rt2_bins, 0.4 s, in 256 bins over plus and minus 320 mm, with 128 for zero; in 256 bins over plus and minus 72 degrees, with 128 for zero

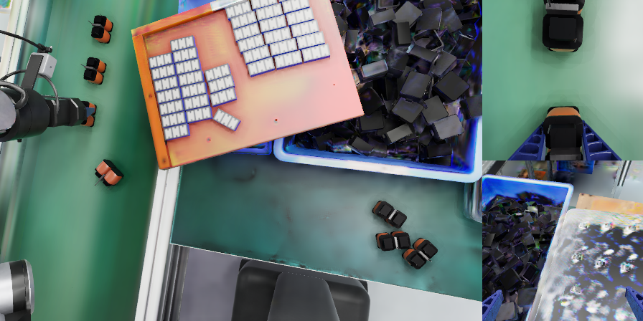R 442 -321 329, 80 22 -56, 26 -97 -2, 103. L 418 535 23, 33 0 -94, 1 -100 0, 30. Camera 300 38 700, 7 18 -98, 14 -98 -17

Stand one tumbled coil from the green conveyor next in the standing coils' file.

0 128 128 128 128 128 128 0 128 128 128 128 127 127 125
